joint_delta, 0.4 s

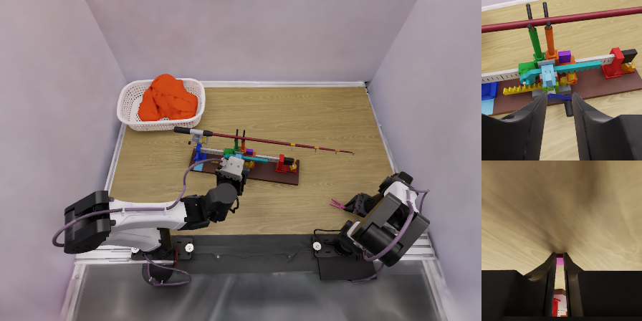R joints -45 67 26 -50 -7 75, 132 -354 12, 8 11 -99, -87 49 -1, 8. L joints -73 66 27 23 -53 -13, 215 50 170, 93 -33 -17, -33 -94 0, 31. Camera -183 49 938, 49 -1 -87, -1 -100 1

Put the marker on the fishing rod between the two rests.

R501480530450501506492 L500500500500500500501
